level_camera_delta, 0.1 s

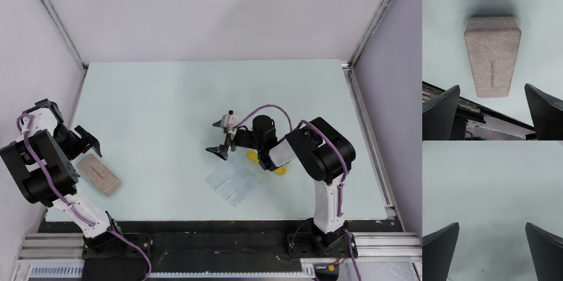R -16 861 521, -95 13 29, 26 -21 94, 87. L -431 871 431, 1 100 1, 63 -2 78, 87. Camera 950, -2 86 51, 100 2 0

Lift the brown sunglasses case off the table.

R491491502506497501500 L497495496497501500500
